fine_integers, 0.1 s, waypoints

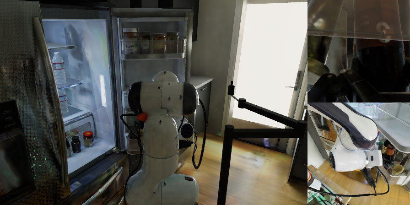R 379 -445 171, 79 -43 -43, 48 88 1, 61. Camera -406 456 789, 65 -68 -34, -72 -69 0
37854,-44487,17069,5031,19663,-3099,6057

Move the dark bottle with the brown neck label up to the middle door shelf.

36094,-43905,19618,4546,17762,-3478,2063
